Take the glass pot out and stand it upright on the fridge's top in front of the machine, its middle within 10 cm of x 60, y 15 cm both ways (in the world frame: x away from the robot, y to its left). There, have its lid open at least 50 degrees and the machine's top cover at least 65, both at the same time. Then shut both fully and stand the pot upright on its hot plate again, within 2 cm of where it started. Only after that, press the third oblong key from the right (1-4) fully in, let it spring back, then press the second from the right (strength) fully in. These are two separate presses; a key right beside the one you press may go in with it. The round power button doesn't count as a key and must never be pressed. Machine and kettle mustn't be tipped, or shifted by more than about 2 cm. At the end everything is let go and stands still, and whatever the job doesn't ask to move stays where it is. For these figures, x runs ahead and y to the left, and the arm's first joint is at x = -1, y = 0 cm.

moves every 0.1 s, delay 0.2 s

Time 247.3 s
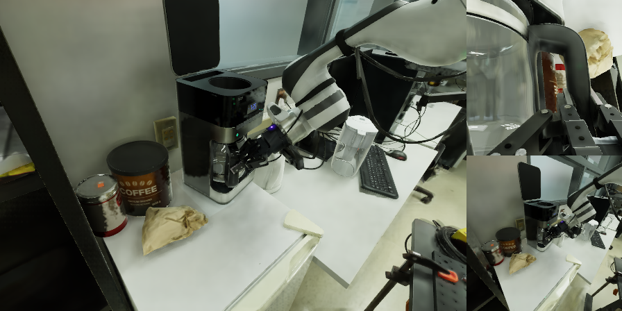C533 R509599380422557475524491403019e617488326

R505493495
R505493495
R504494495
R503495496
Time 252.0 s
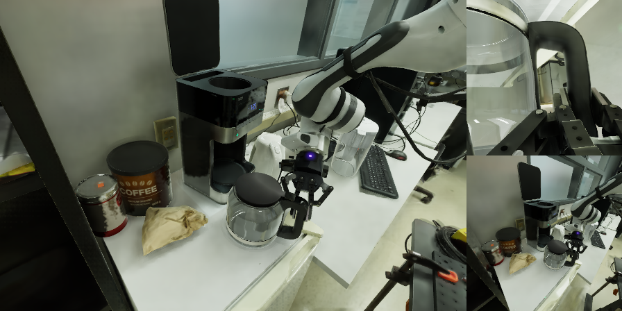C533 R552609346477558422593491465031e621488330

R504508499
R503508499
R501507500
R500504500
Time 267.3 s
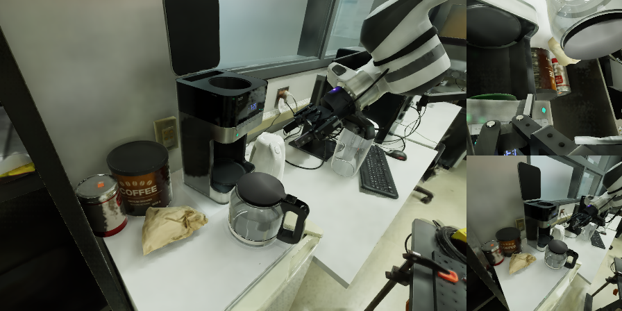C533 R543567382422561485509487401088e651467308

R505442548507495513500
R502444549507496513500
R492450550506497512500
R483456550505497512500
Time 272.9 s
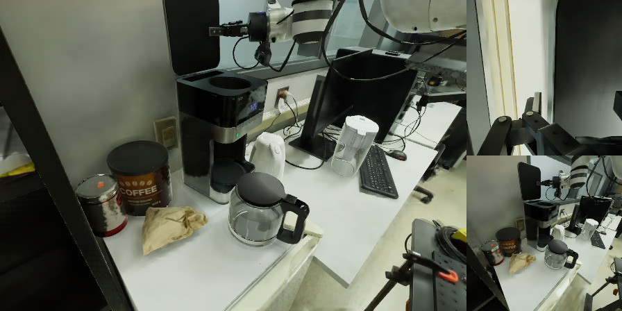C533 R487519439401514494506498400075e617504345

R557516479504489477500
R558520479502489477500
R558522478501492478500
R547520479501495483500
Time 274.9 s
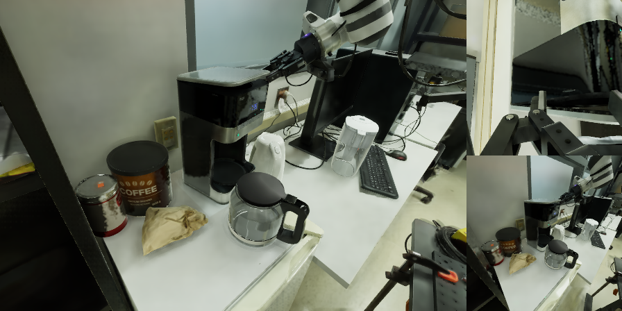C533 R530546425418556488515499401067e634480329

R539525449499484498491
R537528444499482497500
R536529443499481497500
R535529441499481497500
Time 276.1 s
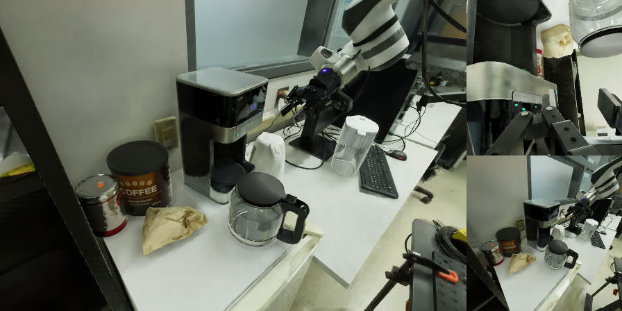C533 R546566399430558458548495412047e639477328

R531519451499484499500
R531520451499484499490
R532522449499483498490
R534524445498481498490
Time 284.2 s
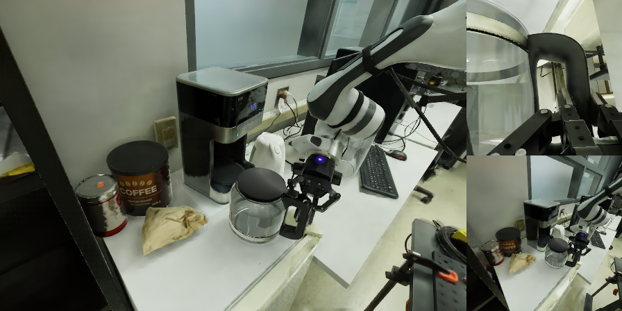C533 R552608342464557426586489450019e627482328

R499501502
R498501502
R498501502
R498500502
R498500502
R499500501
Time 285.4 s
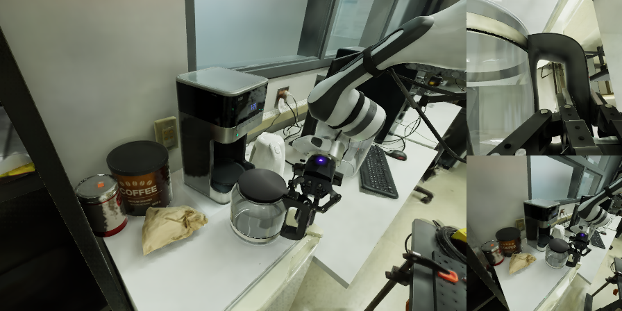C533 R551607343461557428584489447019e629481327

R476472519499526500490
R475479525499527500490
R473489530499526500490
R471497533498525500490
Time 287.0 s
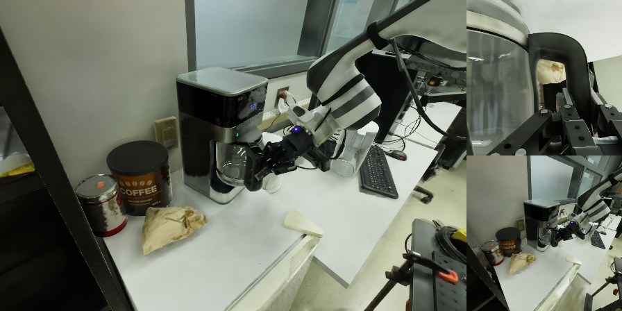C533 R522596372425558469531490406019e627481324

R459513519499508501490
R470517514499505501490
R478521511499504500490
R484518508499503500490
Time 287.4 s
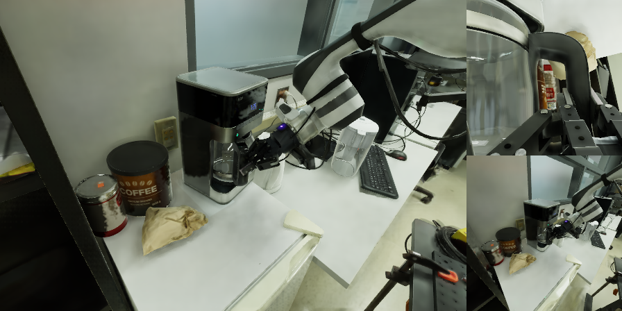C533 R513597377423558473526490404019e623484326

R487515506499503500490
R488511505499503501514
R488508504499503501511
R489507504499503501511
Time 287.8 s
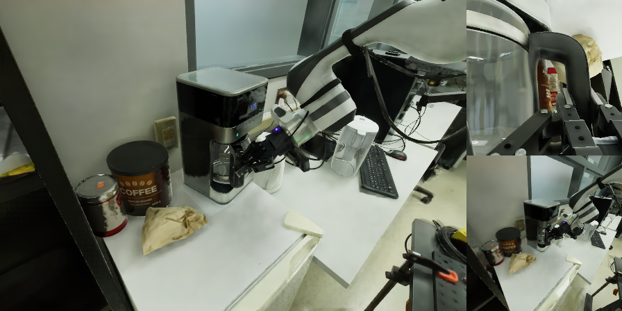C533 R512600377423558473526490404019e621486327

R490509503
R495514501
R497515500
R498513501
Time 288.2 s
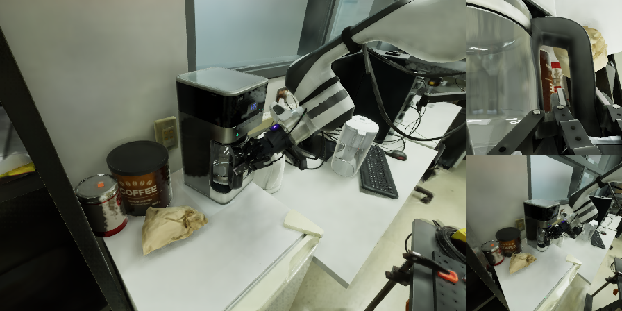C533 R510598378421556475524490403030e621487328

R499510501
R500506502
R501502502
hold
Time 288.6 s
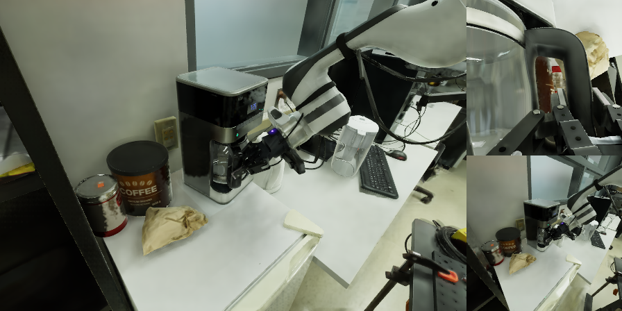C533 R509601378422557475523489403030e619488328

R507496501501504500506
R513493501501508500506
R523486500501510500506
R533479497500509500500
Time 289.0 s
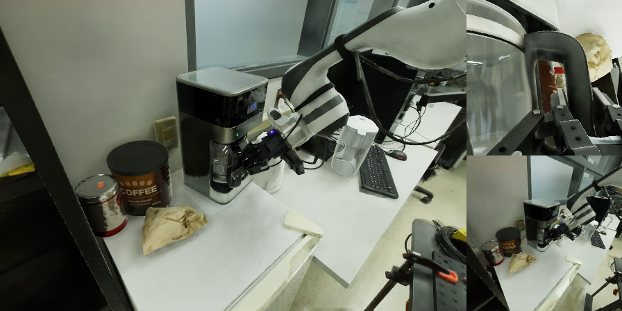C533 R509602380421557478519489403036e619488328

R545468496500506500500
R554459495
R558452505504502505500
R559449512507502509500
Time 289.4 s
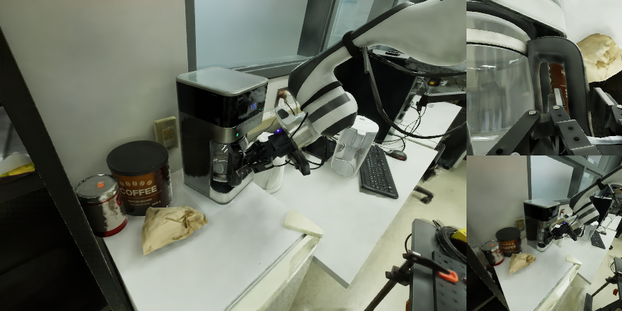C533 R514600382420558485511490401036e622485326

R550446516508501510500
R541444516506500510500
R526440515503499507500
R515436514502498504500
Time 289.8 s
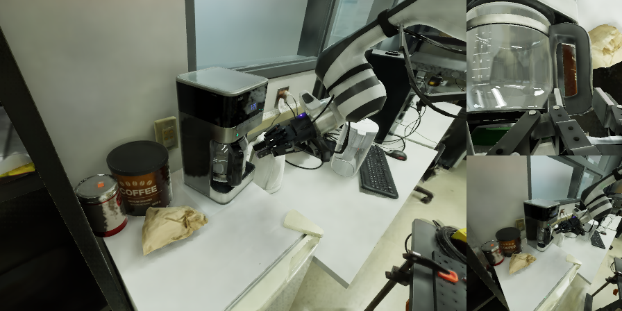C533 R526587390416554492507497400036e632477323

R511453504500497501500
R508469496499497500500
R508485490498497500500
R509495488497497499500
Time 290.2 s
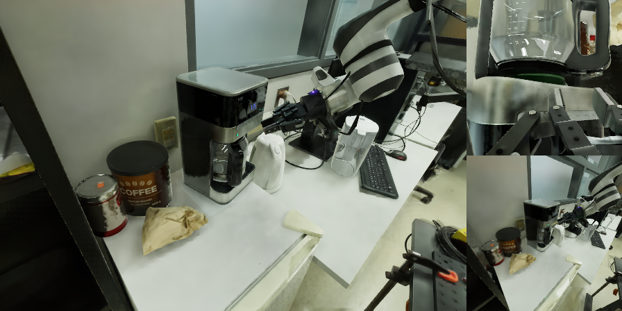C533 R529571398413549496506502400036e638474320

R509498488497497498500
R509498488497497498500
R509497490498497499500
R508496492
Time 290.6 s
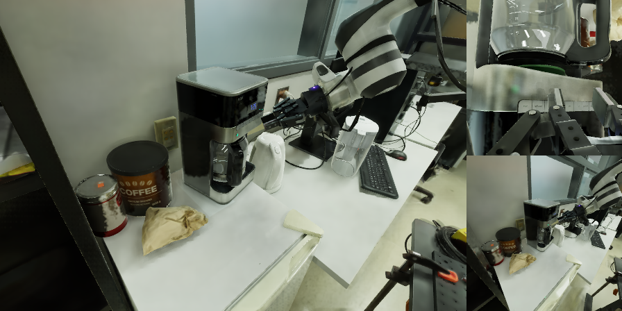C533 R529571397413550495507502400036e639473319

R507495495
R505496497
R502497498
hold
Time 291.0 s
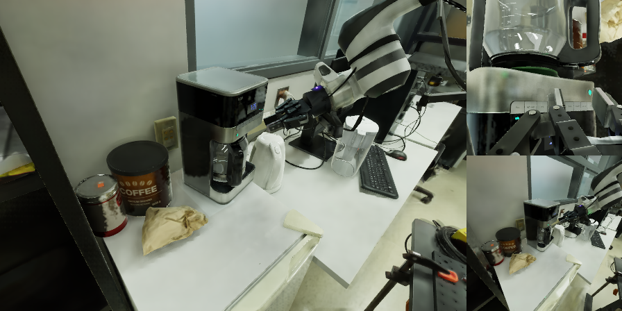C533 R532570395414550492509500400036e640472318

R498501500
R498502501
R497502501
R498502501
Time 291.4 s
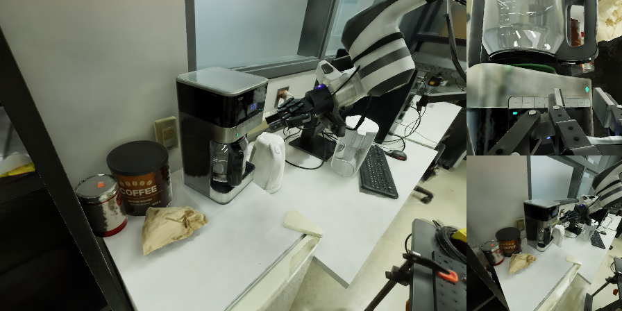C533 R532569395414550492509500400036e641472317

R498502501
R498502502
R499502502
R499502502
R494503505
R489503508
R489503508
R487503511
R486503512
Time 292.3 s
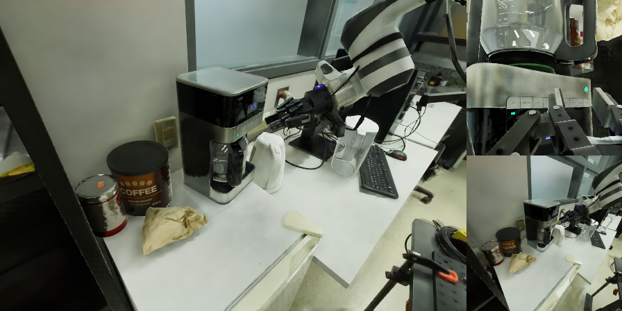C533 R531569394414550492509500400036e641472318

R487503512
R487503511
R487503511
R487503511
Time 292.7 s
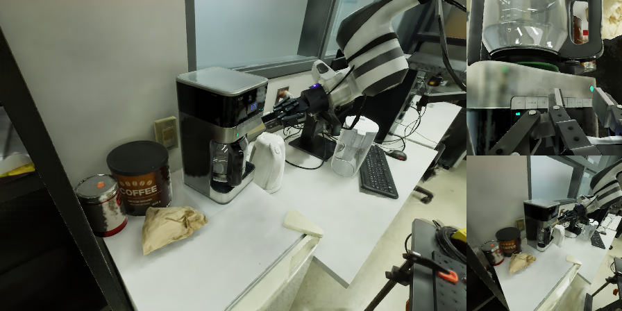C533 R529569396414550492509500400036e639473319

R489503510
R490503509
R490503509
R492503507
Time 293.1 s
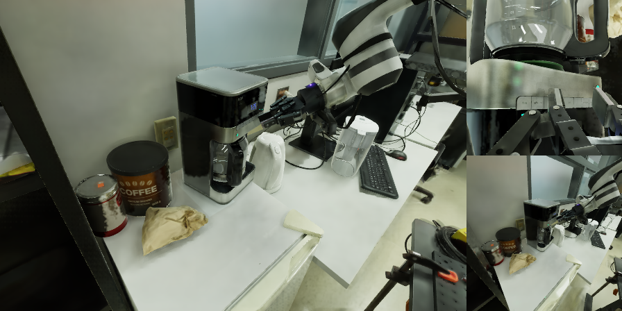C533 R527569397413549492509500400036e638474320

R493502507
R494502506
R494502506
R494502506
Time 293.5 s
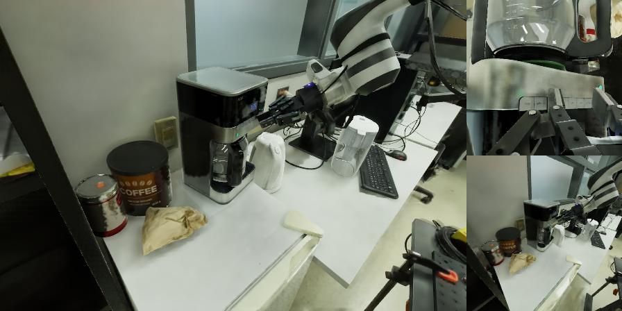C533 R526569398414550492509500400036e637474321

R494502506
R494502506
R494502506
R494502506
R494502506
R494502506
R494502506
R494502506
R504502499
R514501494
R515501493
R520501496
R523499500
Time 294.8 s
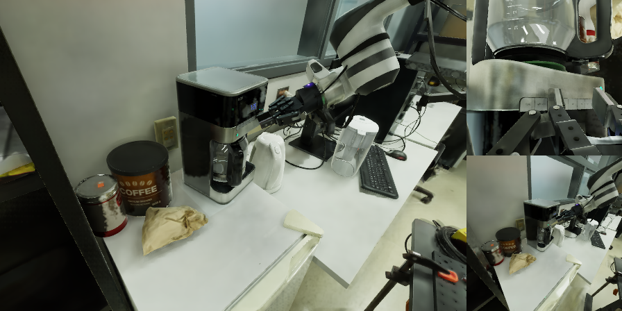C533 R527570398414550492509500400036e637474321

R519496503
R513495504
R506495502
R500494501500497501500
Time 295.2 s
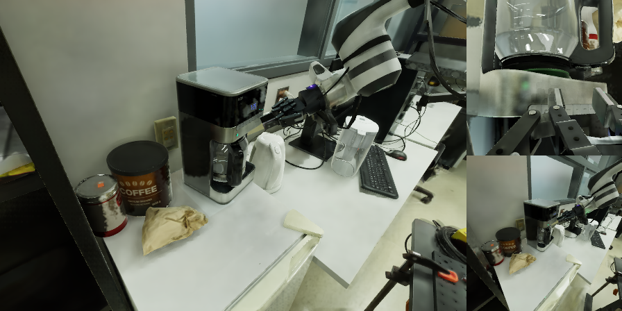C533 R530571401414551493507499400036e638474321

R498495500500497501500
R497496502
R496498503
R495500504
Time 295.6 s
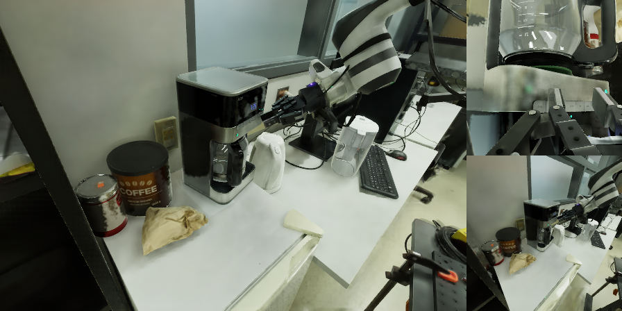C533 R529570401414551493508500400036e638474321

R496500503
R495499504
R493499505
R493499505
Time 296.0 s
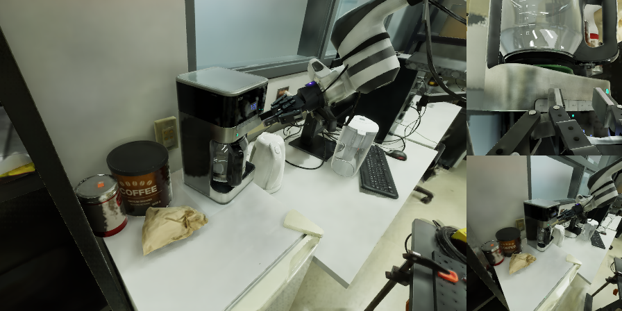C533 R529570401415551492509500400036e638475322

R493499505
R493499505
R493499505
R493499505
R493499505
R493499505
R493499505
R493499505
R493499505
R493499505
R493499505
R493499505
R506499497
R519499489
R526499484
R539495479500500502524
R549488475500499502524
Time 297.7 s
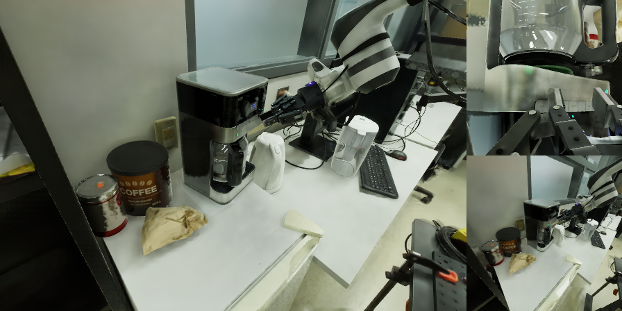C533 R529571401415552492509499400036e638475322

R553481473501499503523
R546480474502498503509
R542480474502498503528
R538484475502497503528
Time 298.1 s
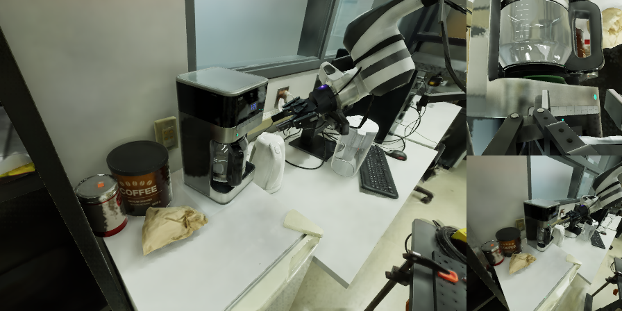C533 R539571399415552492507498400060e642472319

R534487476502497503527
R532489479502497503513
R528490480502497503500
R525490481502497502500
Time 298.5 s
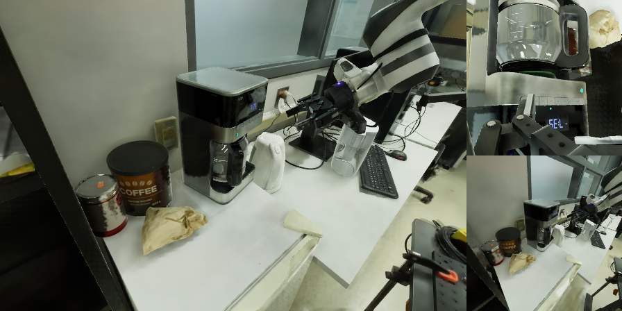C533 R547568396415552493507498400088e649469314

R522490482502498502500
R521490483502498503500
R520490483502498503500
R521490483502498503500
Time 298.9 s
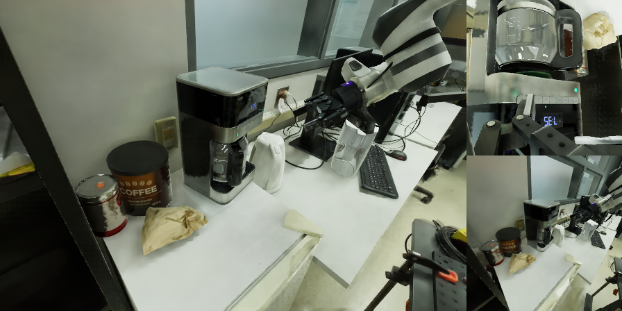C533 R551567395415552493508498400088e651468312

R519491484502497503500
R516491484502497503500
R513492485502497503500
R511493486502498502500
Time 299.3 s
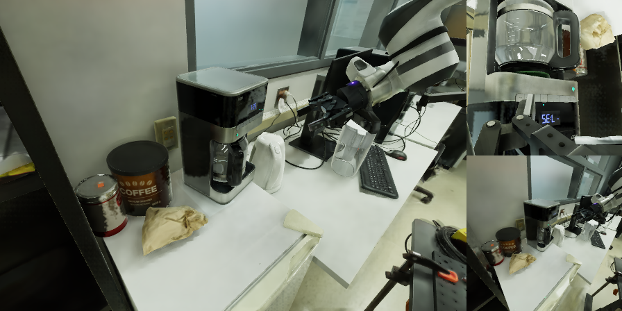C533 R553566394415552493507498400088e653467310

R511494486502498502500
R511494486502498502500
R510494488501498502500
R508494491
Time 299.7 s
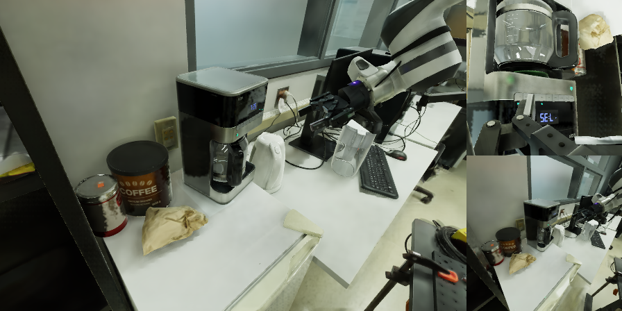C533 R554566393415552492508499400088e654467310

R505496496
R501499499
R499501501
R498503502
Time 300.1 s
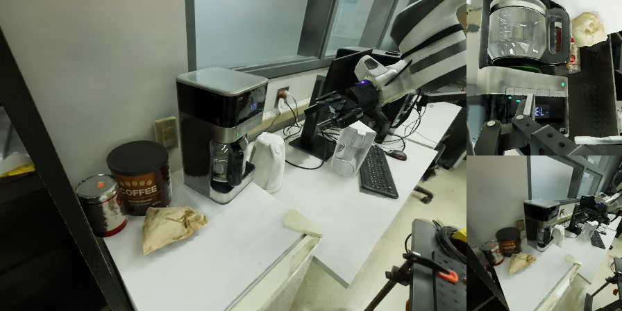C533 R557563390414550492509500400088e657466307

R497503503
R497503503
R497503503
R497503503
R497503503
R497503503
R497503503
R497502503
R498500502
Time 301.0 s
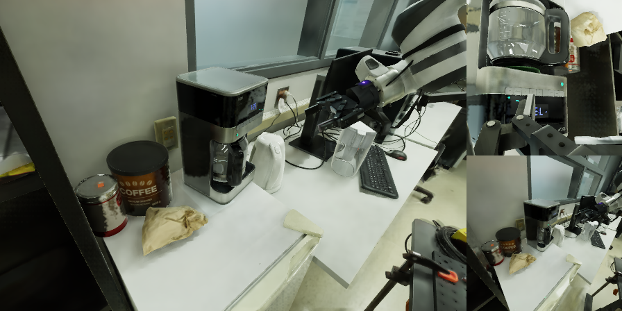C533 R557564390414550492510500400088e657466307

R498499501
hold
hold
hold
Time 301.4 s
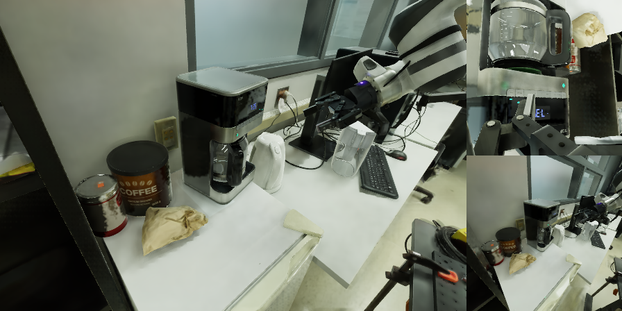C533 R556564391414550491510500400088e656466307

hold
hold
hold
hold
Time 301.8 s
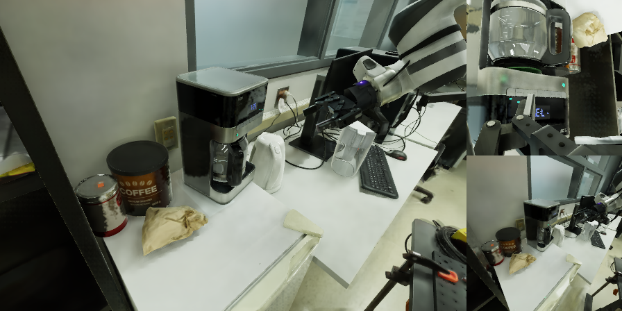C533 R556564391414550491510500400088e656466308

hold
hold
hold
hold
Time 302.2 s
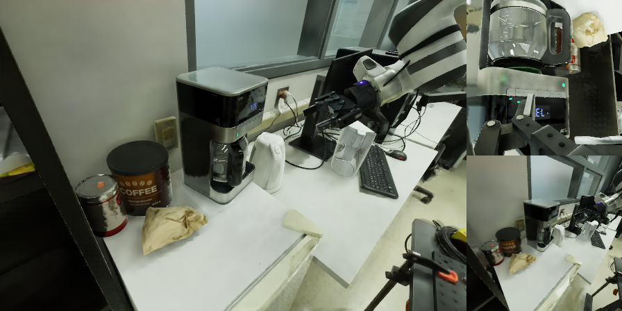C533 R556564391414550491510500400088e656466308

hold
hold
hold
hold
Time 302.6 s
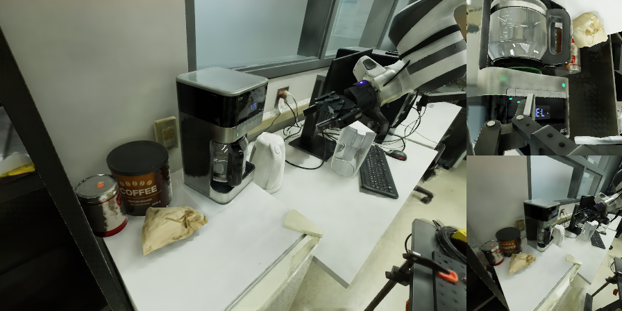C533 R556564391414550491510500400088e656466308

done
